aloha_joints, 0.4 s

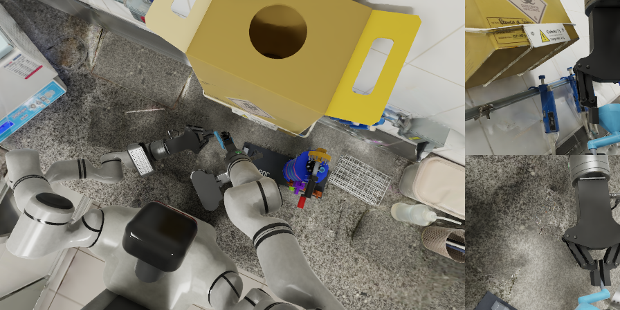R joints -32 -48 -35 -117 -13 -19 83, 312 -23 208, 31 33 -89, 63 63 45, 38. L joints -3 -84 151 100 141 -42 -145, 324 36 175, 64 -75 14, -64 -63 -44, 5. Camera 216 -84 933, 10 4 -99, 41 -91 0
[-0.056, -1.469, 2.642, 1.738, 2.453, -0.728, -2.525, 0.08, -0.560, -0.829, -0.610, -2.036, -0.229, -0.331, 1.447, 0.61]

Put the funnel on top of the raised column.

[-0.056, -1.469, 2.642, 1.738, 2.454, -0.728, -2.525, 0.53, -0.564, -0.825, -0.610, -2.036, -0.232, -0.333, 1.444, 0.00]
